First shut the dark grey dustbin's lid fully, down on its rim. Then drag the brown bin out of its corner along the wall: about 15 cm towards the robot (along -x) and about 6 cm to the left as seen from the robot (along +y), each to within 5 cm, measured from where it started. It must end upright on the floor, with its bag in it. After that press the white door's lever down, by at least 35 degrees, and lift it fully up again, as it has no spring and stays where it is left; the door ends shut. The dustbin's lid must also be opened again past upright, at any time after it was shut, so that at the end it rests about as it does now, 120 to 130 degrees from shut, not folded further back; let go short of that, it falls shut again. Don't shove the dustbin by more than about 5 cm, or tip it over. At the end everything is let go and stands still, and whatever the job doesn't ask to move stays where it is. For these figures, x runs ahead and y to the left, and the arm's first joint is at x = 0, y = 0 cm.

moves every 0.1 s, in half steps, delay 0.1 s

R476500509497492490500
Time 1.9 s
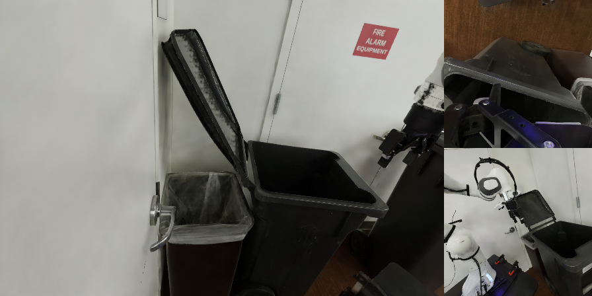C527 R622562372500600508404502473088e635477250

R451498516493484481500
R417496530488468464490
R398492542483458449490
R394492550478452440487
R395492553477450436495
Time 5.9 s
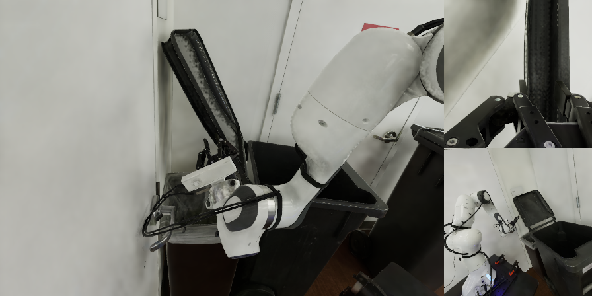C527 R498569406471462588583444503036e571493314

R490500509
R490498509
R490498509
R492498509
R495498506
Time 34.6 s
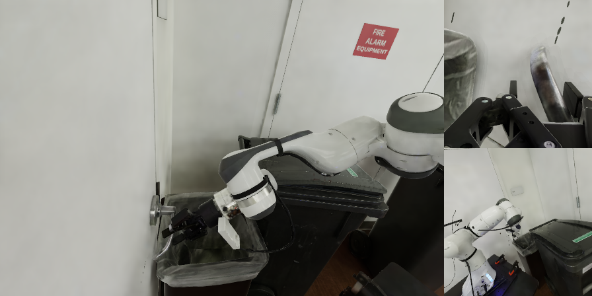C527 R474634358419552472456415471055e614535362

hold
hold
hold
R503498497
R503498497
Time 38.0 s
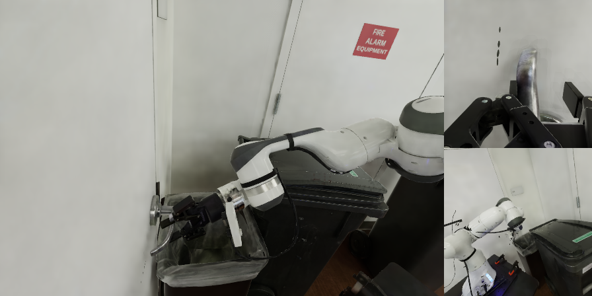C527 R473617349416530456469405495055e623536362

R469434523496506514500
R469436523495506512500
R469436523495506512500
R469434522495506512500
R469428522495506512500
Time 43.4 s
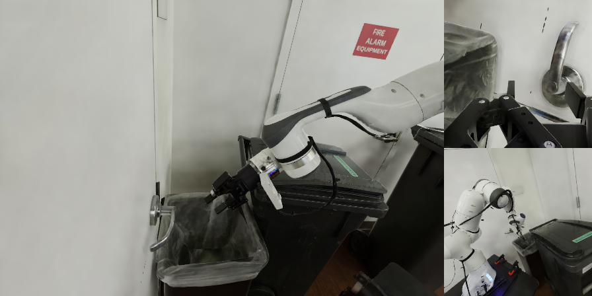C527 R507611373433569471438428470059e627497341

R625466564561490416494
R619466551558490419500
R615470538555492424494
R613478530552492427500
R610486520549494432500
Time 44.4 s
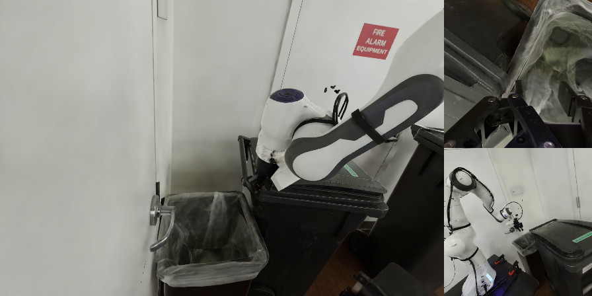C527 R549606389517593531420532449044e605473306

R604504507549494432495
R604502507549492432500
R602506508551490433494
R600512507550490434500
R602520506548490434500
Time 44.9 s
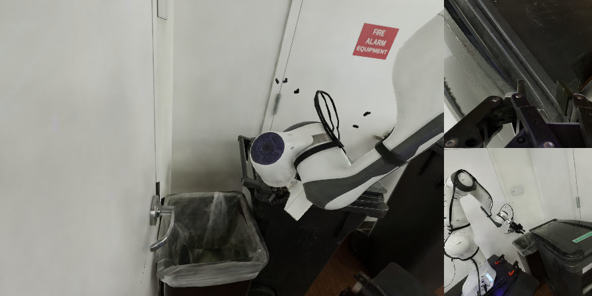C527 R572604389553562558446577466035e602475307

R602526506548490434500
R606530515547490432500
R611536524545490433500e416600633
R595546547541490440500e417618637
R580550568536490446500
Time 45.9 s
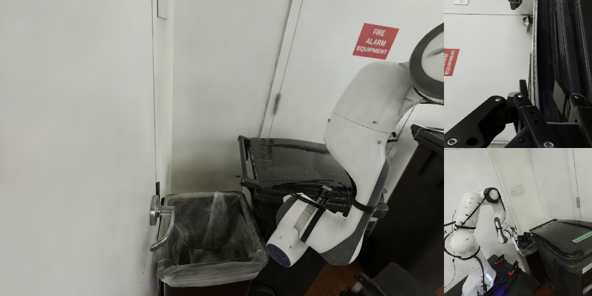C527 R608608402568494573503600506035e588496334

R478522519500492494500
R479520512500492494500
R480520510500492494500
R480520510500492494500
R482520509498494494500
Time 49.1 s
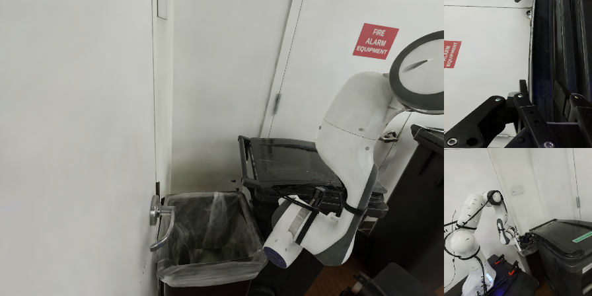C527 R605610406566492575505600506035e586500338

R503506555
R505508555
R506510548
R504512543
R502512535500498500485
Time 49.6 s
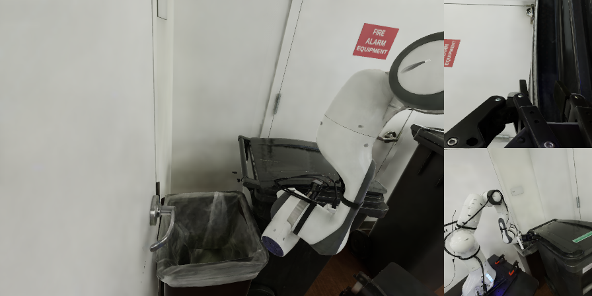C527 R605609413566492574505600506035e587500338

R502512529500498500485
R501512525499498498478
R501510525499498498488
R502510522500500500481
R502510522502500499487
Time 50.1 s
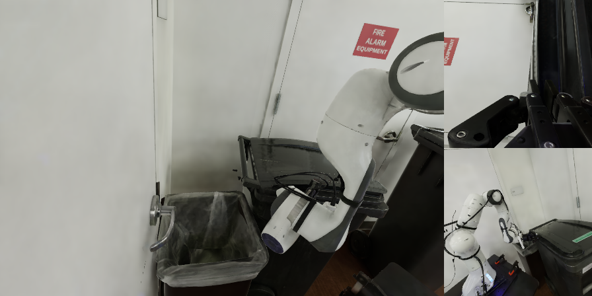C527 R605610414566493575504600505011e588501339

R502508520502500499490
R502502520
R501502518
R501502518
R499502517
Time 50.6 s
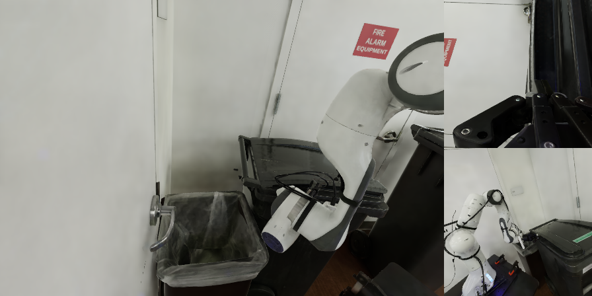C527 R606610415566494575504600505003e588500338

R499502517
R499502517
R499502517
R502484506
R505464494500500500498
R504436493499500496498
R505406490500500492498
R499372490502500479498
R493340490506500465498
R474300489511500445498
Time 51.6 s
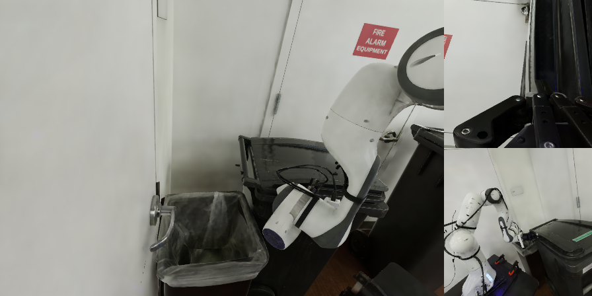C527 R605607415566496575509600498003e589497336

R457268489514498432498
R435254490515498423498
R418252490517498420498
R399260490516496418498
R385268492516496418498
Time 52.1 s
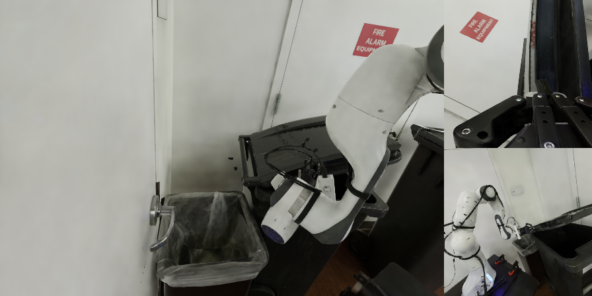C527 R595581415557471577549587496003e587491328

R369284492516496418498
R358294491518496420498
R344312493519494422498
R336326493517494422498
R327346494518496424498
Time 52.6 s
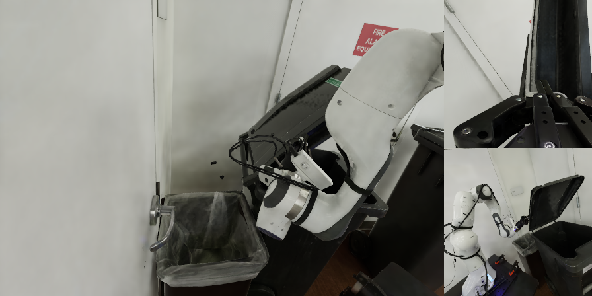C527 R571558415534449579585552498003e584488321

R321362493516496427498
R315382495516496427498
R309398495517496429498
R305426496517496429498e469504473
R303450497517496430498
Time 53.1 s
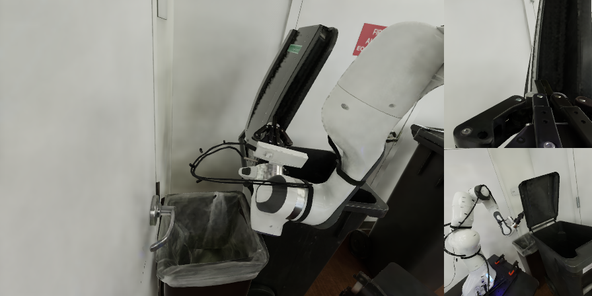C527 R541549415503441581600505501003e580488318

R299486498517496430498
R298516498515496431498
R301548501513496430498
R303580503510496428498
R332588503507496438498e421566492
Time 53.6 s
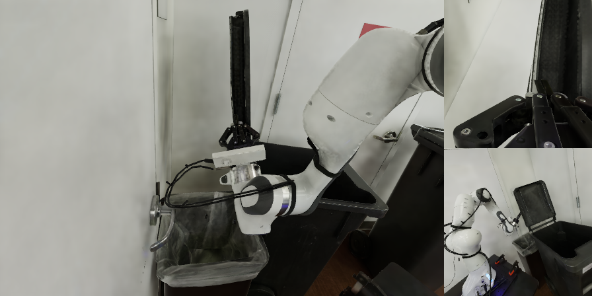C527 R509555415474443578592460501003e573493316

R361590503505496446498e425562484
R399576502503496462498
R426562503502496472498
R451546502499496484498
R467534501499496488498e470522484
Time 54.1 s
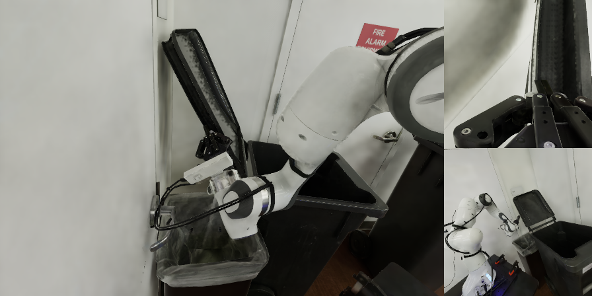C527 R492566415460450577578438500003e564499315

R477524500498496494498e476516482
R484520501
R484520501496496499498
R484520501494496500498
R484520501494496502498
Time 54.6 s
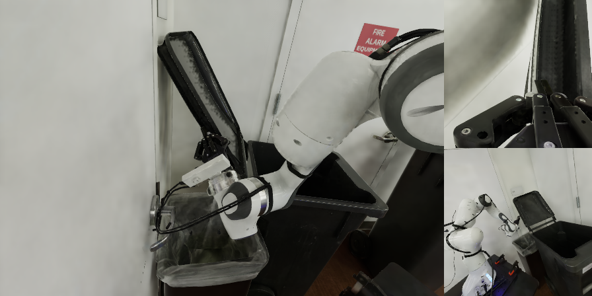C527 R491567415459450576576435499003e563501314

R484520501494496502498
R484520501494496502498
R484520501494496502498
R488512501496498501514
R494506500500500500512
R493506498500500500525
R495508497500500500515e481510478
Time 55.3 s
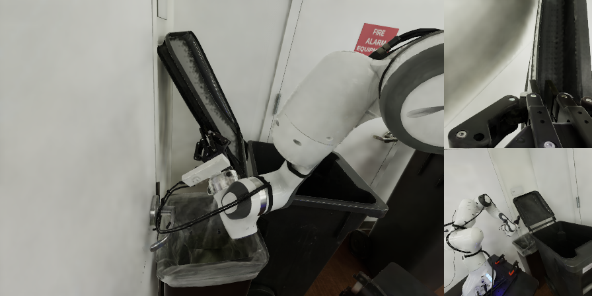C527 R491566416458449575576435498016e562501313

R495510491498500501513e478510475
R496512487498500501505
R496514472
R498518459495500504500
R502518443495500504500
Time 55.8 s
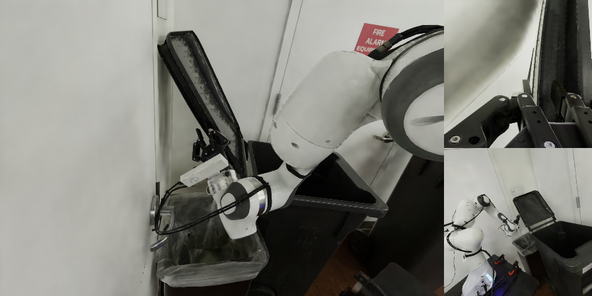C527 R489565413458449575575434498029e561501310

R507516429e489490455
R527496428e503474451
R548478430
R564466446
R574460460495500506500
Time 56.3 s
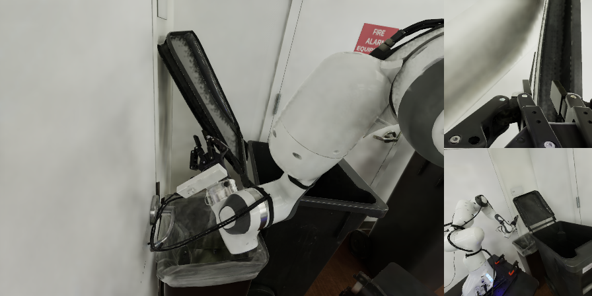C527 R490566403457449575574433497029e560498304

R561468474495500506500
R544478479495500506500
R525488480495498506500
R515496481497496505500
R510500483497496505500
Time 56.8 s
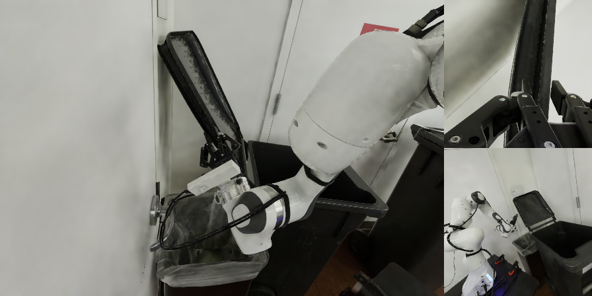C527 R497562402459450576575433497029e565493302

R510500485497496505500
R509498487499496504500
R508496491
R505498496
hold
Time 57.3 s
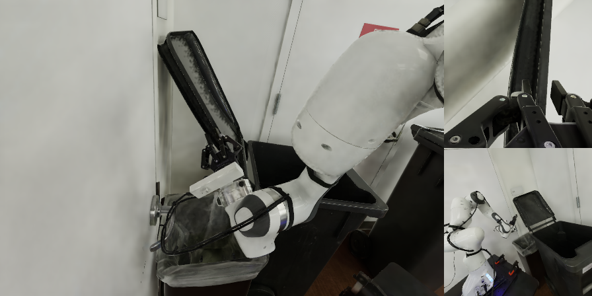C527 R498562400458450575576435499029e565492302

hold
hold
hold
hold
hold
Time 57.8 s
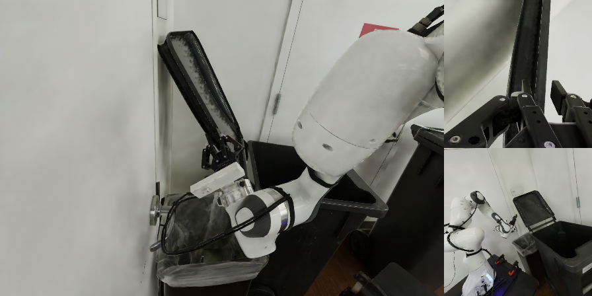C527 R498562399458450575576435499029e565492301

hold
hold
hold
hold
hold
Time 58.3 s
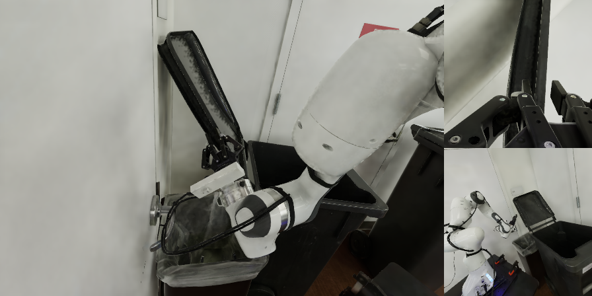C527 R498562399458450575576435499029e565492301

hold
hold
hold
hold
hold
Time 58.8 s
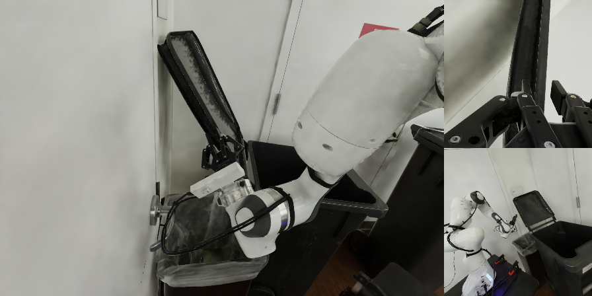C527 R498562400458450575576435499029e565492301

done
